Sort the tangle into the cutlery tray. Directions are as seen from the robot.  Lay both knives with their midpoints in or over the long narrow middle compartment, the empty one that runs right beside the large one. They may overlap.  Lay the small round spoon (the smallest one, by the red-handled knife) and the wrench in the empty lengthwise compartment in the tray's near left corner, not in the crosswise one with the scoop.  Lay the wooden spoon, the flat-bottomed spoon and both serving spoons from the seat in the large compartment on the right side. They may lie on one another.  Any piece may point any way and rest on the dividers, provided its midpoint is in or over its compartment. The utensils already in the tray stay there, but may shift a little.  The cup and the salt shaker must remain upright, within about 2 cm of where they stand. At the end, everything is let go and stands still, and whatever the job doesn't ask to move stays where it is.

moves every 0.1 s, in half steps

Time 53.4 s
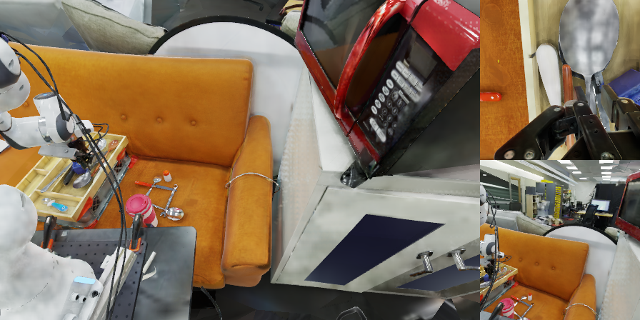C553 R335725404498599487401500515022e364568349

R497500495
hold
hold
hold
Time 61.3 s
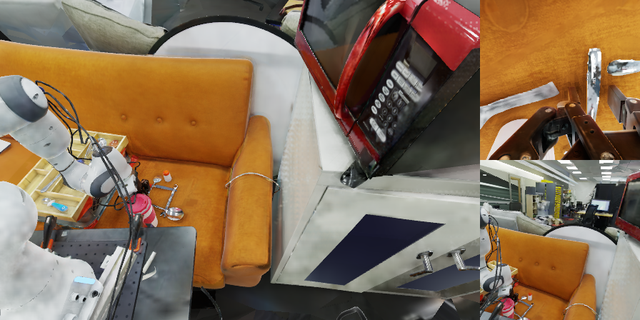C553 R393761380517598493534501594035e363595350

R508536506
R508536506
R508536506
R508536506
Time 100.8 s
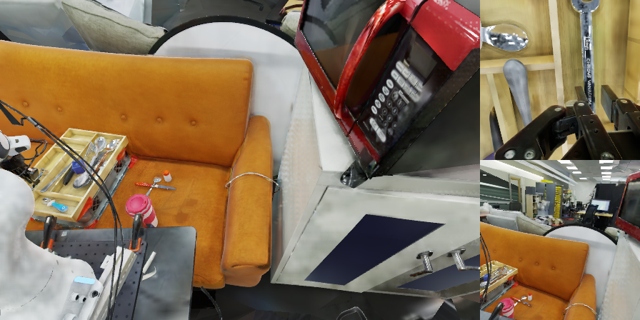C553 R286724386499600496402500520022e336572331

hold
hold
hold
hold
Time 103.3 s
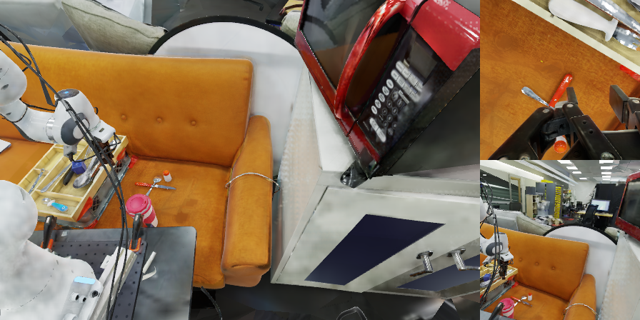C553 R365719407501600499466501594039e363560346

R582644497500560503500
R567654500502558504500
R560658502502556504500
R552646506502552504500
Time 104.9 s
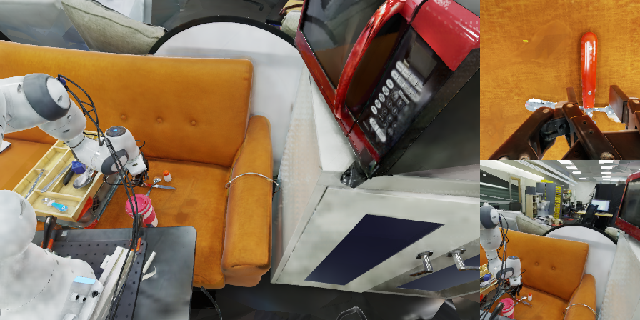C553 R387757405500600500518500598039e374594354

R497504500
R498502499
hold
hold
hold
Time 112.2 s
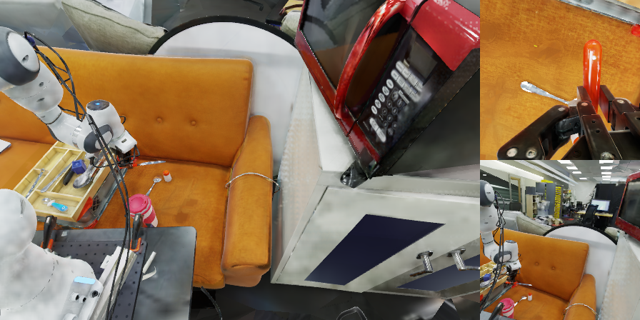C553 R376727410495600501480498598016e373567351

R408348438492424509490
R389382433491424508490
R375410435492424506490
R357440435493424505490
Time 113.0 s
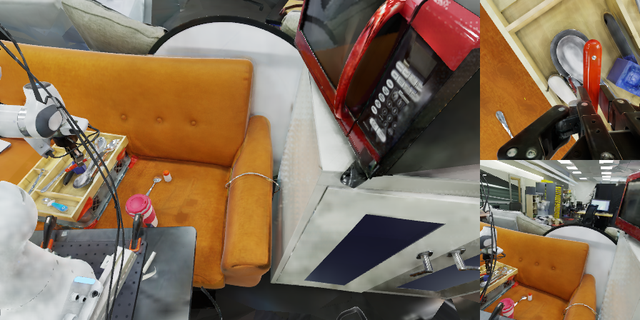C553 R333708397491599487419500559016e361551341

R339492469495426503490
R354510477495430503490
R370530482495436503490
R402546487494446501490
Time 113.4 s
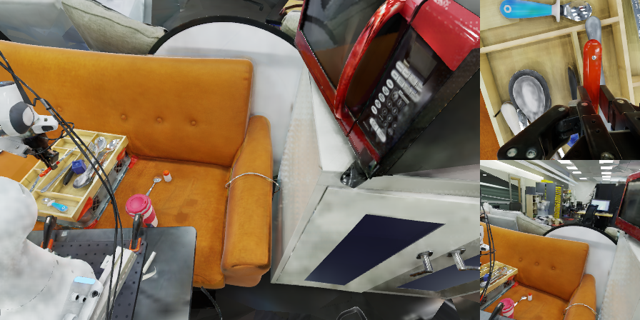C553 R310707392494598482405500530016e353554339

R427558495494456501490
R456558500497470500490
R473556504499480502490
R485550506500488500490
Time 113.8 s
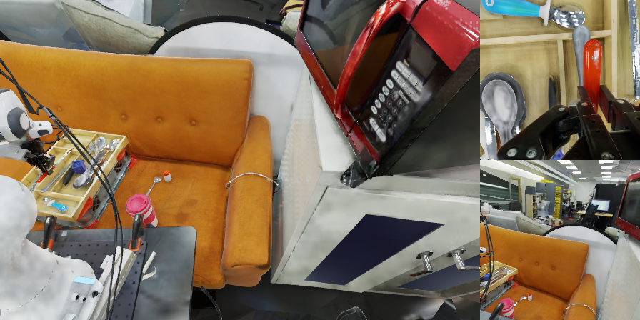C553 R304715391497598479402500518016e350563340

R489546504500490500490
R490540502500492500490
R492536501502492501490
R493528499502492501490
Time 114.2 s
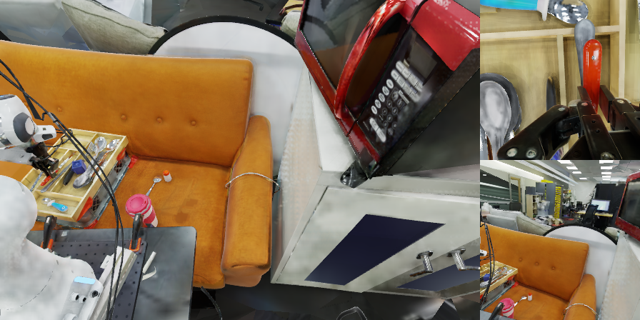C553 R304721391497598479401501517016e349568341

R493522499502492501490
R492516501502494501490
R492514501502494501490
R492510501502494501490
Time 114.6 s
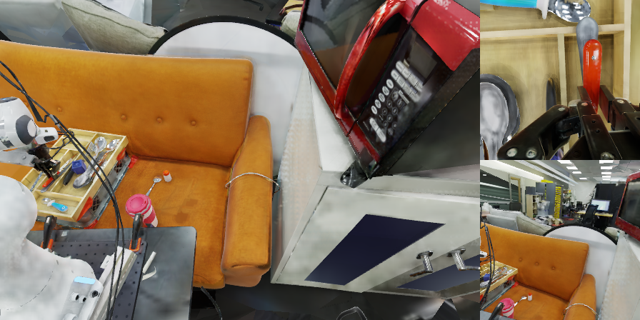C553 R304723391497598479401501517016e349570342

R493508499502494501490
R493504499502494501514
R493502499502494501511
R493502499502494501511
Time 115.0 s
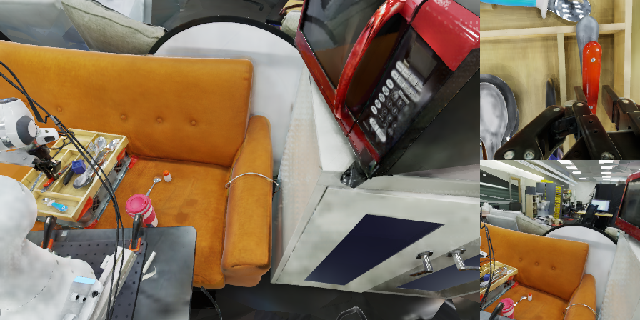C553 R304724391497598479401501517026e349571342

R493502499502494501500
R494502498503494500500
R496502499
hold
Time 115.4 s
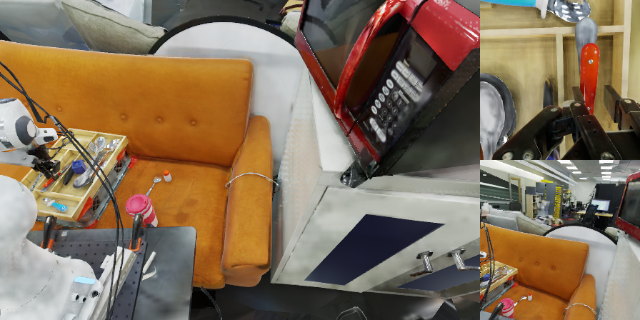C553 R303724391498598479401501514027e348571341

hold
hold
R502502504
R503502503
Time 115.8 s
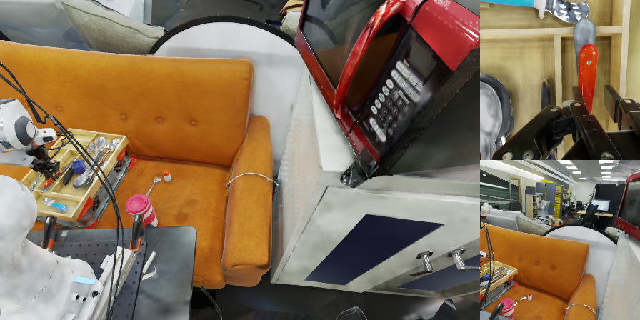C553 R303724391497598479401500514027e348571341

R503500503
hold
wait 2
R500466500
R500432500
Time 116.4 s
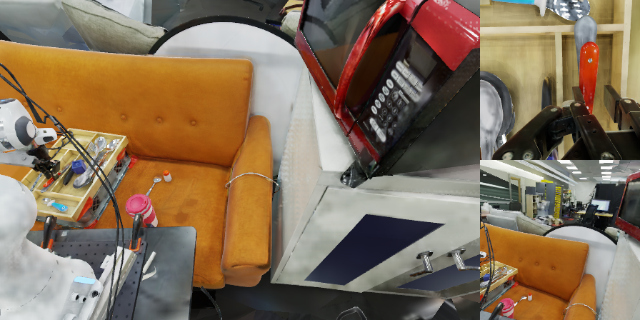C553 R303723392498598480401500514027e348570341

R546412504502502501500
R597398504500504500500
R648414499500506500500
R674434495500508500500
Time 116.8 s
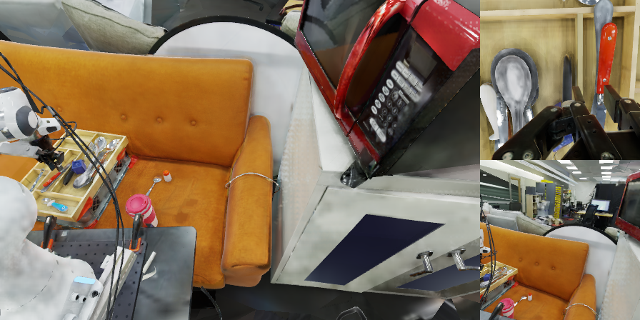C553 R314714397498599483401501515027e353562341

R684454490500510500500
R679468486502510501500
R672478485502508501500
R665482487500508503500
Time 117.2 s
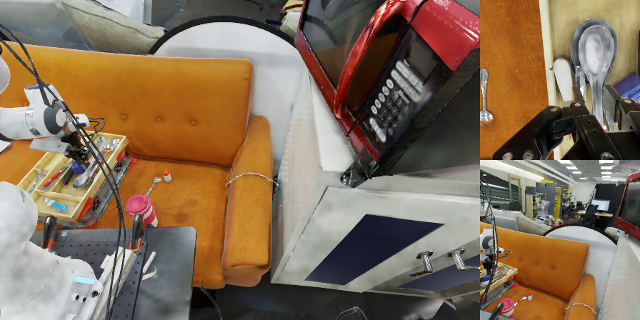C553 R342713400499599485402502519027e364555345

R658500490500508503500
R653516493503508503500
R639546494503508503500
R626574494503508503500
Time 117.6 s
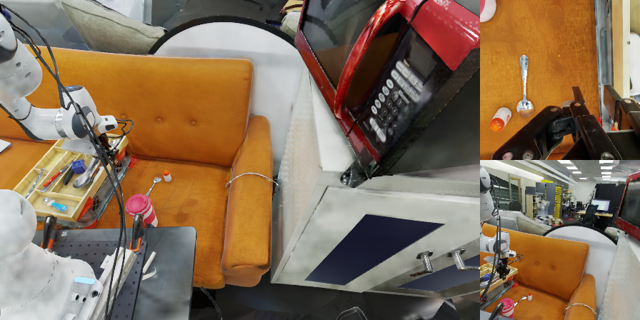C553 R366716401499599487403502523027e375556348

R606606496503508503500
R591632499505510504500
R578646509505510504500
R568652514505508504500
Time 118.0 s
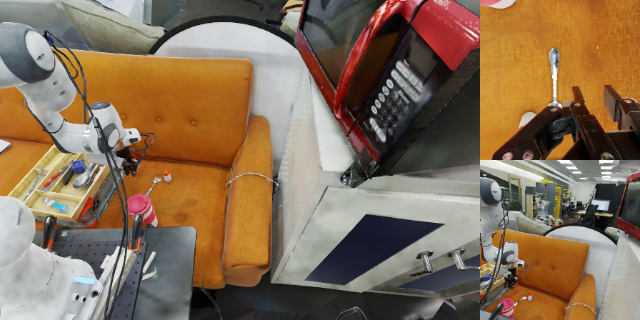C553 R382733400500599489404503526027e383568354

R557640518505508504500
R550628520505508504500
R539604522505508504500
R532584521503506505500
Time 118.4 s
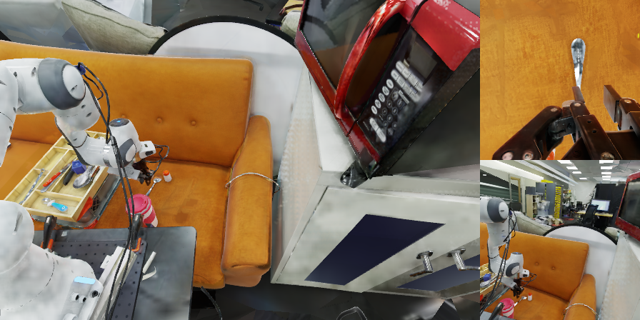C553 R391749400500599490404503529027e387584356

R517554517503504505500
R506530515503504505500
R497514510502504504500
R492504506502504504500
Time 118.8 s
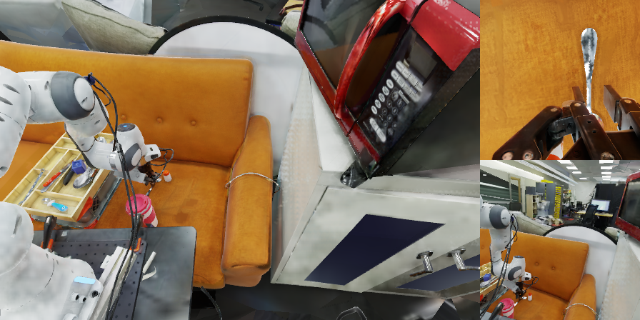C553 R394756402500600491404502529027e389591356

R492500504
R492500501
R493502499
R496502499
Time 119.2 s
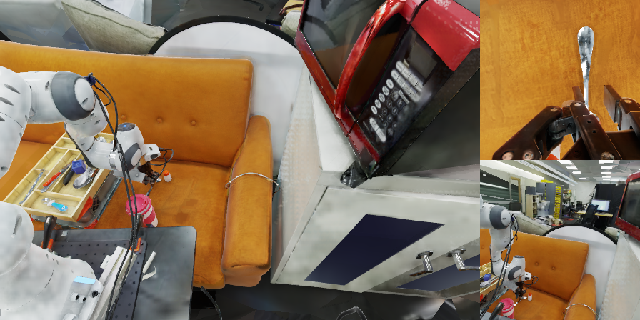C553 R393756403499600492405501530027e390591356

R497502500
hold
hold
R500506500
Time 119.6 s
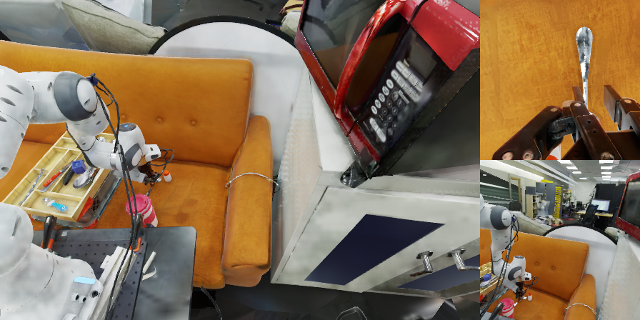C553 R393756403498600492405500531027e391592356

R500512500500498500500
R503514500
R503518500
R502520501
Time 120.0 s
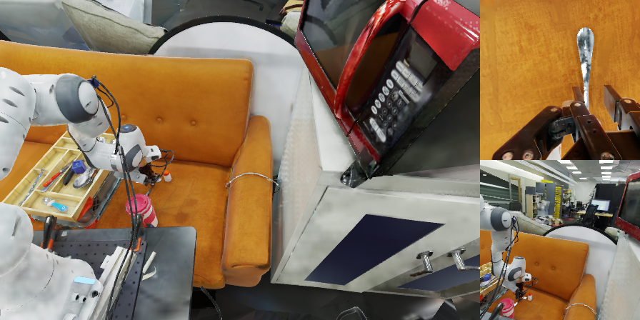C553 R393758402498600492405500531027e391593356

R503518503
R503520503
R503520503
R502518501
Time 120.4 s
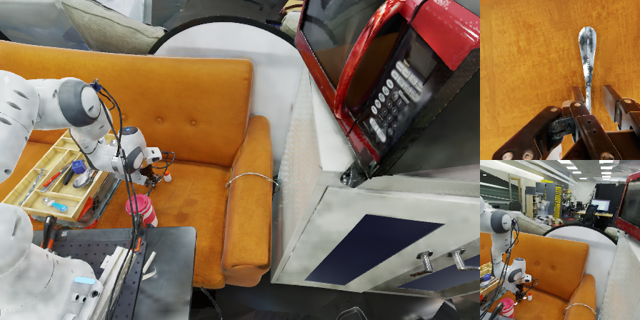C553 R393761402498600492405500531027e391596356

R502518501
R500516503
R500516503
R500514503
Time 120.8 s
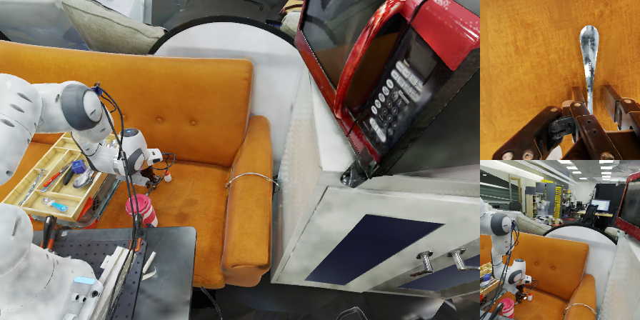C553 R393763403498600492405500531027e391598355

R502514501
R500500500500500500500
hold
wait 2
R500500500500500500473
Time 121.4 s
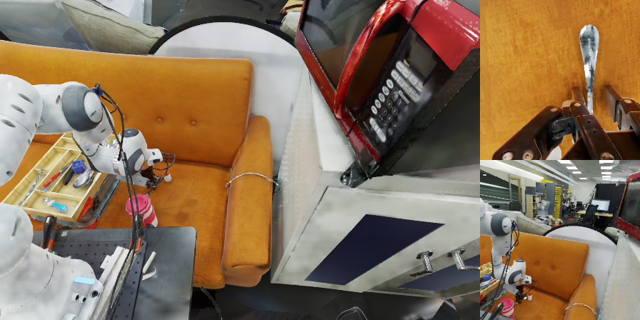C553 R393763403498600492405500531026e391599355

R500500500500500500473
R500500500500500500475
R498500499500500500485
R497500497500500500493
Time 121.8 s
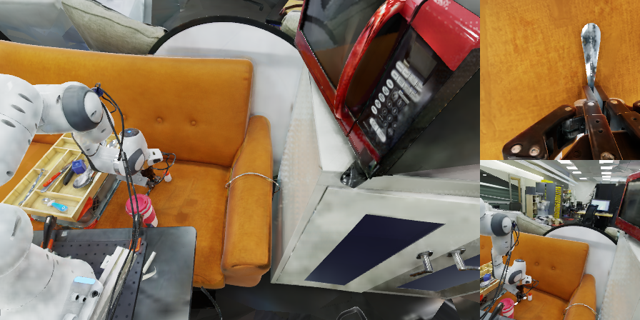C553 R393763403498600492405500531007e391598355

R498500499500500500494
R500500497500500500494
R500500497
R500500497
R500500497
R500500497
R494488495498498499494
R488476493497496500494
R478434489
R471392484
R480394486
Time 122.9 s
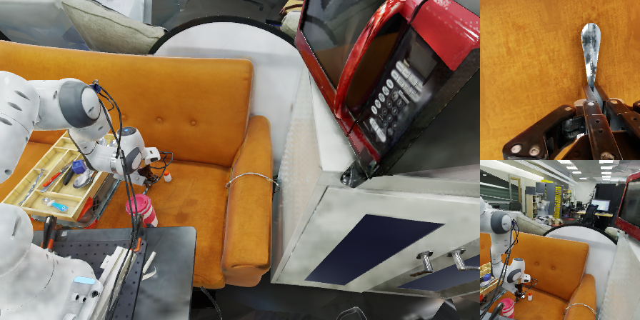C553 R390759403497600493405499530007e390595356

R490410484
R500438482
R504460480
R507474482
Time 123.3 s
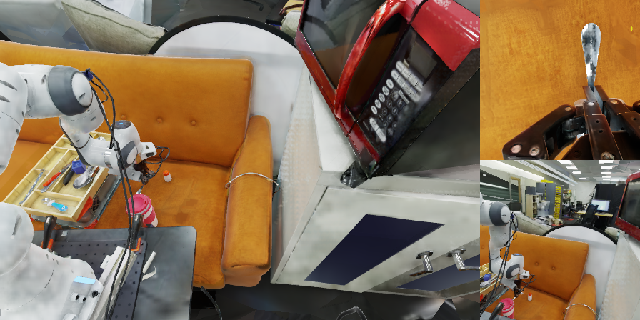C553 R389752402496600492405499530007e389587356

R506478487
R505478494
R506482499
R504488501
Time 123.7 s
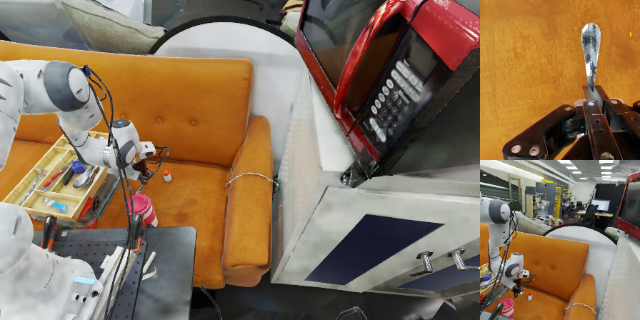C553 R389750401497600492405499530007e389585356

R503496500
R501502498
R501504498
R500506500
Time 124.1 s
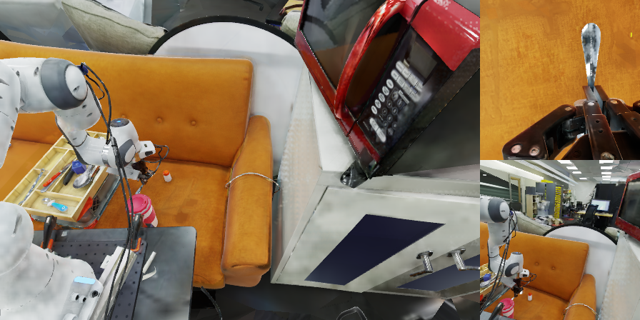C553 R389749401498600492404500529007e389584356

R502504501
R500504500
R499504502
R499504502
R500504503
R499504504
R499504504
R499504504
R499504504
R499504504
R500504503
R500504503
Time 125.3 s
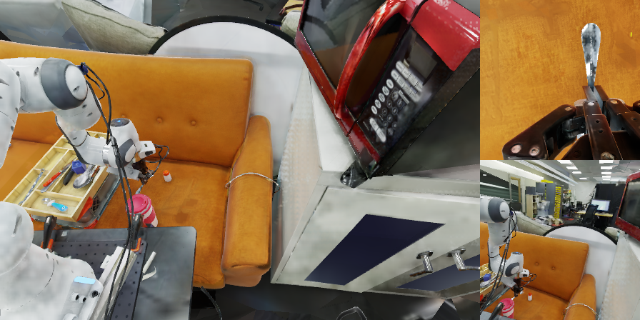C553 R389749401498600491405500530007e389584356

R500504500
R500504500
hold
R480472496
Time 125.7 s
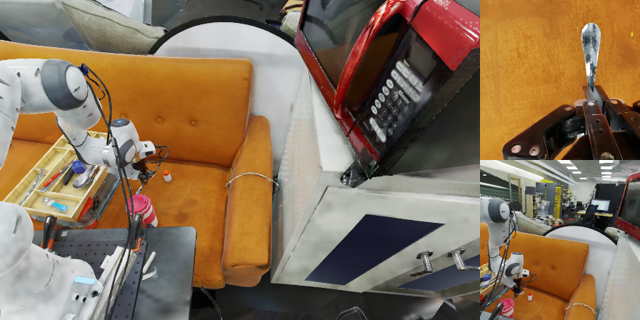C553 R389749401498600491405500530007e388583356

R457442493
R426400486500496500494
R404362476
R391334463500494500494
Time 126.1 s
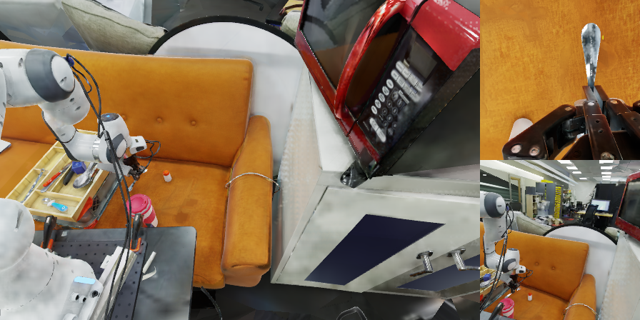C553 R379741403498600493404500528007e383576355

R389320453
R386322443497494500494
R386330438494496501494
R378354434496496499494
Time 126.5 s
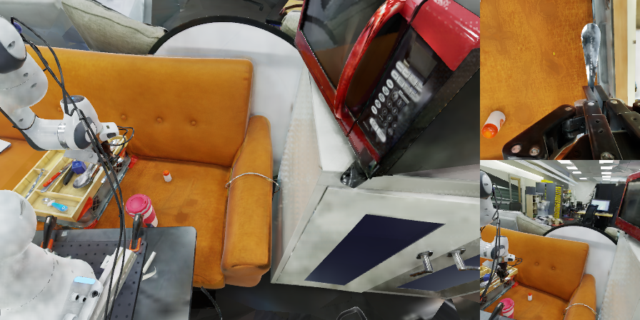C553 R360720400497600493403499525007e372558348

R368376434496496499494
R358410433497494497494
R353436437
R349460441500496497494
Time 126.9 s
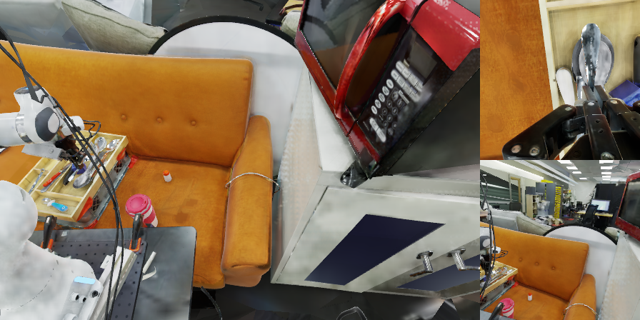C553 R335708393497600491402499522007e361548340

R350474447500496497494
R346482457
R344486466500496500494
R341494474500496500494
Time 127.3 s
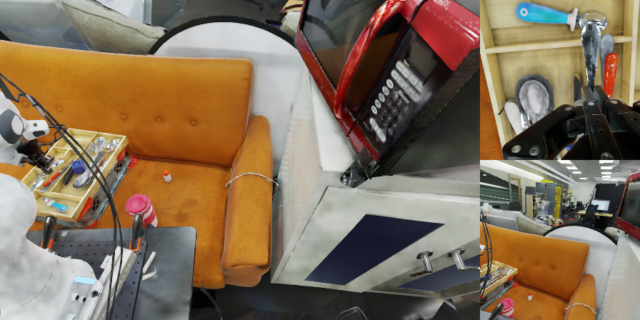C553 R310705385498600491402500520007e349548333

R340504475500496500494
R356532481500496497494
R371556485501496498494
R404574494
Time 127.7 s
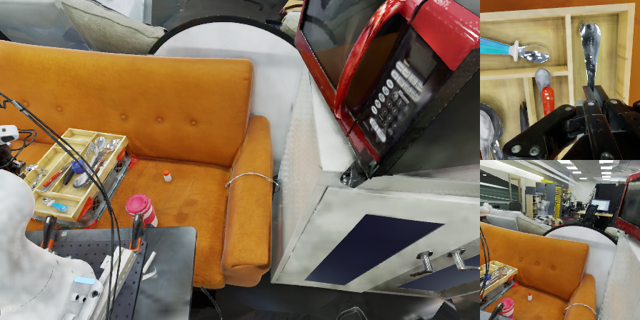C553 R287707379498599490402499518007e340555328

R429580502501496498494
R458574510
R476562514
R487550516
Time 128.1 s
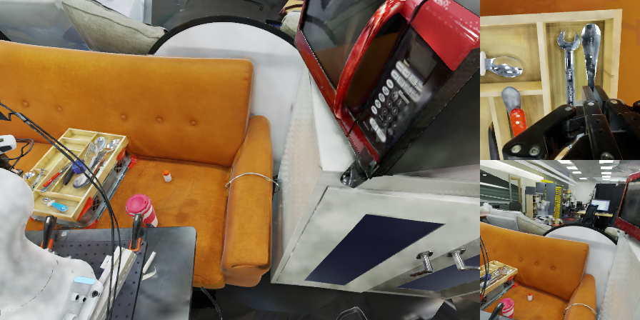C553 R280718378498599490401499517007e335566328

R494544513
R497536510
R498534509
R499526507
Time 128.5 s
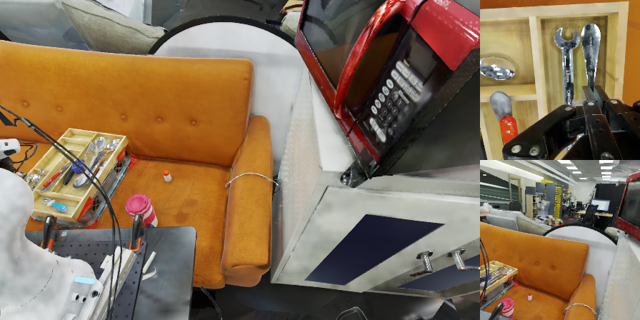C553 R279723379498599490401500517007e334571329

R502520507
R505518504
R505516504
R503510505
